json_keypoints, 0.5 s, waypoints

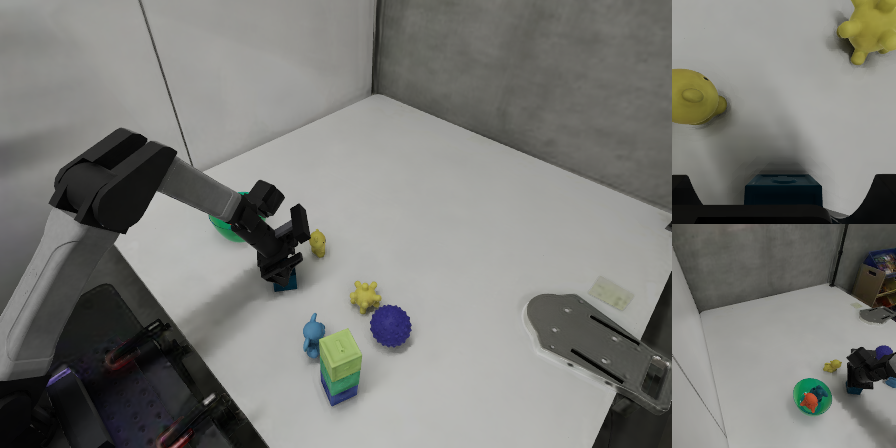R 482 66 28, 43 -31 -85, -58 -82 0, 45. Camera 172 -414 721, 52 51 -69, 70 -71 0
{"arm": {"points": [430.4, 103.1, 130.4, 500.4, 93.0, 28.2, 462.7, 39.9, 28.3]}}

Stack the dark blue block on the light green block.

{"arm": {"points": [433.2, 101.1, 161.8, 493.9, 74.0, 61.4, 482.3, 57.6, 60.8]}}
